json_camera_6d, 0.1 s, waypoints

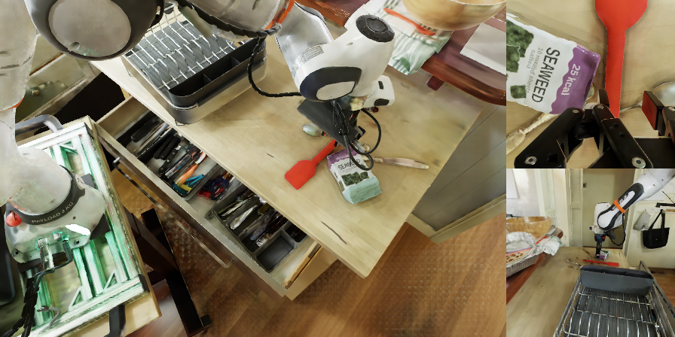R 205 -83 848, -1 45 89, -70 -64 32, 37. Camera 778, 1 -46 -89
{"arm": {"position": [0.205, -0.083, 0.848], "rotation": [-0.714, 0.624, -0.317, -0.700, -0.640, 0.316], "gripper": 0.037}}

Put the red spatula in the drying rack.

{"arm": {"position": [0.239, -0.105, 0.866], "rotation": [-0.726, 0.609, -0.318, -0.687, -0.650, 0.324], "gripper": 0.037}}
